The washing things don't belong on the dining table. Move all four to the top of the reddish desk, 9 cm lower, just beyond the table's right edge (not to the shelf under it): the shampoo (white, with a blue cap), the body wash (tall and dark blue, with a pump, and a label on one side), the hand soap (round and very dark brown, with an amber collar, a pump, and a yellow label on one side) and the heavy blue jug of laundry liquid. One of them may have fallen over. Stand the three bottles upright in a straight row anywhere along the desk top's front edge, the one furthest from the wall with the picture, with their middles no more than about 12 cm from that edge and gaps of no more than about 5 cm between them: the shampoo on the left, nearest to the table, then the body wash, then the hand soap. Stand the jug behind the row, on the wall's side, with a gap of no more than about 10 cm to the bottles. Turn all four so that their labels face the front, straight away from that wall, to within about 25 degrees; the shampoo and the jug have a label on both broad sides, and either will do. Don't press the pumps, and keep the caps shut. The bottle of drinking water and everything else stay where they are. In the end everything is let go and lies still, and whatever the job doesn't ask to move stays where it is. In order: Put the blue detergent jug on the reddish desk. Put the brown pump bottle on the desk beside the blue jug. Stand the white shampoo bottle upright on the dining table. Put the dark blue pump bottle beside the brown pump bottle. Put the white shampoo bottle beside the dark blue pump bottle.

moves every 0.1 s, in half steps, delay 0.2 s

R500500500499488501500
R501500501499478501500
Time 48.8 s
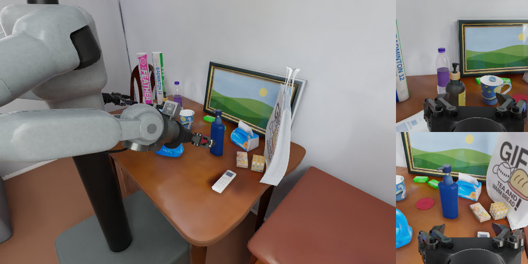C530 R507596402548558566583496444090e403529294 L416598506582527550552498415090e286545423

R503494506496464502500
R496490513493454502500
R495480523492448500500
R490474532492446500500
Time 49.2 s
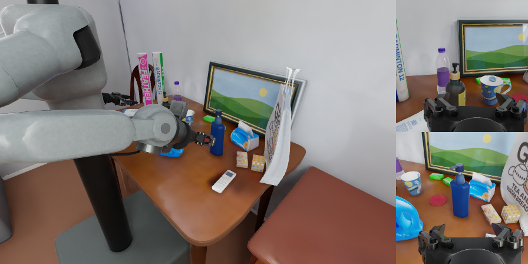C530 R505595403536559572590498457090e409527292 L416598506582527550552498415090e286545423

R486470544493446499500
R482470552493446499500
R471466558493446499500
R466464561493444499500
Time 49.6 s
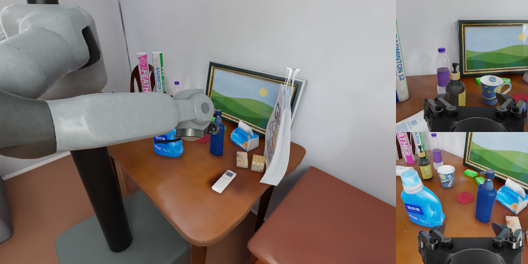C530 R502591409507563577600498493090e432522289 L416598506582527550552498415090e286545423

R458468564496444499500
R453474566497444497500
R455484564497444497500
R459490566497444497500
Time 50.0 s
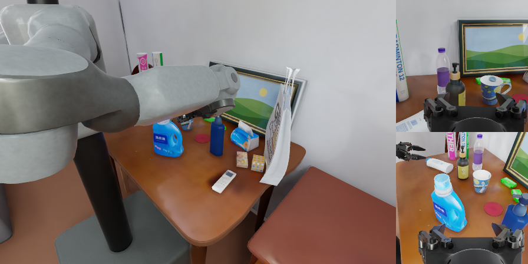C530 R493584422474567570593499536090e461518296 L416598506582527550552498415090e286545423

R466500567497444500500
R469506566497442500500
R475514566496442499500
R475516566496444499500
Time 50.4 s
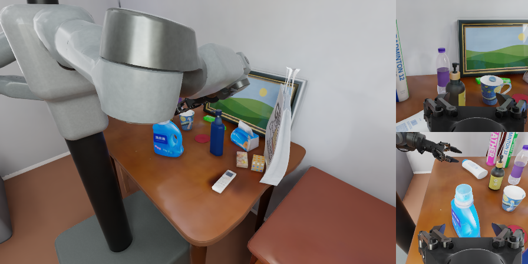C530 R486582435449567555572498569090e487511312 L416598506582527550552498415090e286545423

R475520566497444500500
R475524566497444500500
R476528565497448500500
R472528564497450500500
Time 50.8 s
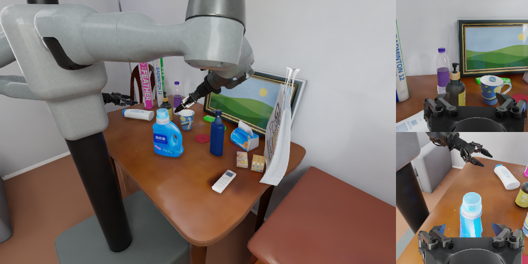C530 R481584447432567530540499592090e508504341 L416598506582527550552498415090e286545423

R468530550499462499500e520486635
R466530537499476499500e507484599
R482520514497488497500
R495508506
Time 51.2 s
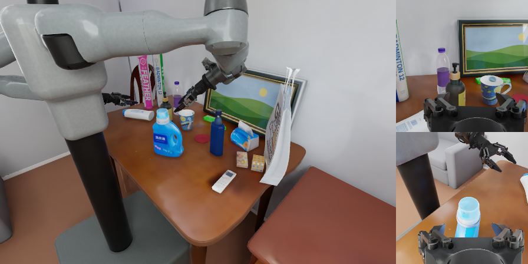C530 R476589458426567509511499599090e515502369 L416598506582527550552498415090e286545423

hold
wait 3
R485516502
R468532503
R445548498
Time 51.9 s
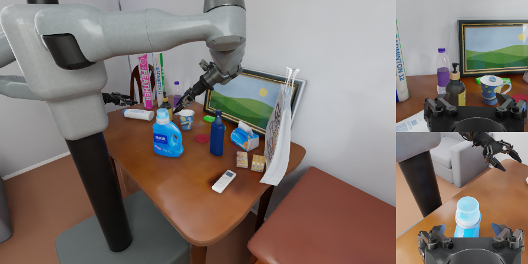C530 R474591460427568506507499600090e515502374 L416598506582527550552498415090e286545423

R436556499
R440550497e501506525
R452540496e500502524
R469528496499498501460
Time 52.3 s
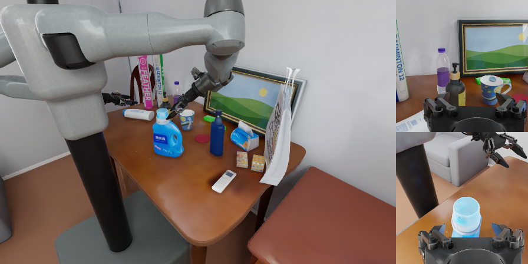C530 R465601461427568507508499600090e516504376 L416598506582527550552498415090e286545423

R477518498499500501460
R486510498499500501460
R493506499500500500460
R493506499500500500460
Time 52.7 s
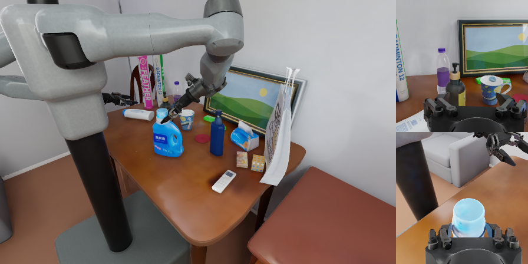C530 R459605461427568506507499600065e516505379 L416598506582527550552498415090e286545423

R493506499499500501460
R494506497
R494506497
R494494497
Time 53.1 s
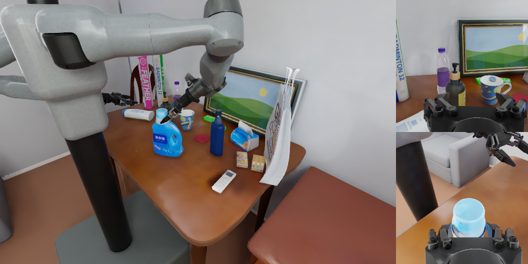C530 R459605461426567506507499600065e516505379 L416598506582527550552498415090e286545423

R494482497
R494462497
R496442499
R496430510
R498430511e497460486
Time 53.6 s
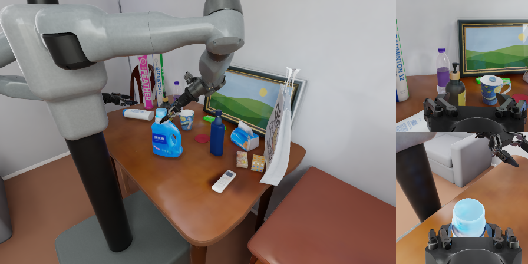C530 R458603459427568504507502600065e515503378 L416598506582527550552498415090e286545423

R498452511e497470494
R499476507
R496488504
R495488506
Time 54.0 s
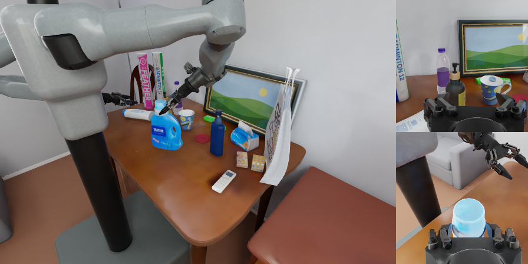C530 R459594460427568505508501600065e515498376 L416598506582527550552498415090e286545423

R495488506
R496488504
R496492504
R499494504
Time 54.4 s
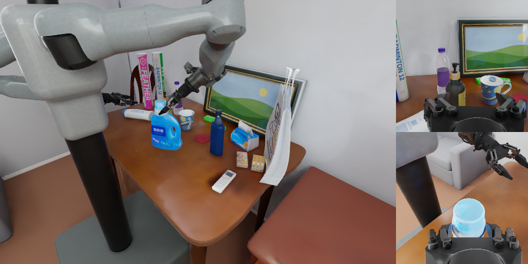C530 R458594460426568505508501600065e515498376 L416598506582527550552498415090e286545423

hold
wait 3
R514504494501510499490
R528508485501518499490
R548514471499530499490
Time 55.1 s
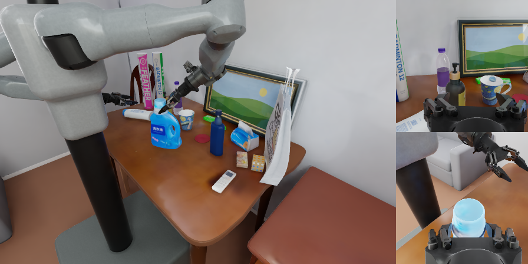C530 R458592460426567506508500600065e515498375 L416598506582527550552498415090e286545423

R558516461497538500490
R563510455499544501490
R566504449500548500490
R566496446500548500490
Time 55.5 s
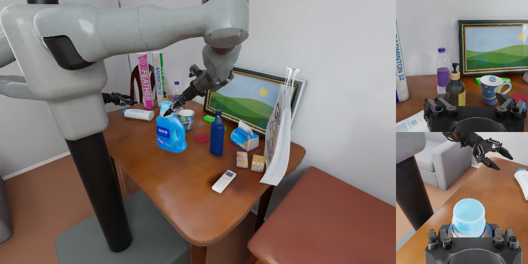C530 R467594456429568522529500596065e513498359 L416598506582527550552498415090e286545423

R564490445500548500490
R561484445500548500490
R561480445501548501490
R561476445503548500490
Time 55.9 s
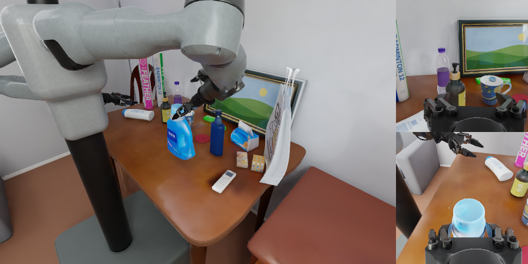C530 R480593445441568543559500581065e504502333 L416598506582527550552498415090e286545423

R563476446503548500490
R563472446503546500490
R564470448503546500490
R570472447504548498490
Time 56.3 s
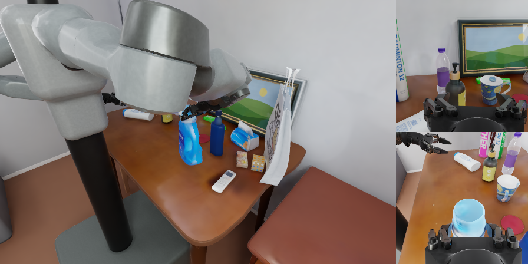C530 R492589434458569559582501557065e486512310 L416598506582527550552498415090e286545423

R570474447504548498490
R573478447503548500490
R578480447501546499490
R580482446501546499490
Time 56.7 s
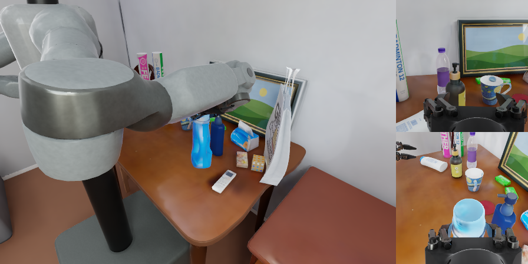C530 R506584423479568570596501528065e466524298 L416598506582527550552498415090e286545423

R580482443501546499490
R580480443500546500490
R581476441501546499490e457502488
R584468438500544497490e464492489
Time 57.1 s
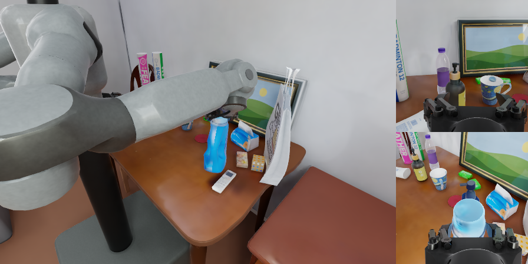C530 R522581412504568573600501495065e453530294 L416598506582527550552498415090e286545423

R582470431499544499490
R583470430499544499490
R587464428500546497490e484450485
R586470427500544497490
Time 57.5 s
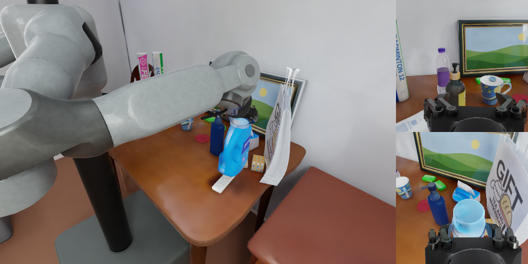C530 R539575400527568568593501463065e446530293 L416598506582527550552498415090e286545423

R582486423496542499490
R579500426494544500490e507442493
R579504431496544499490e515456498
R578516439496542499490
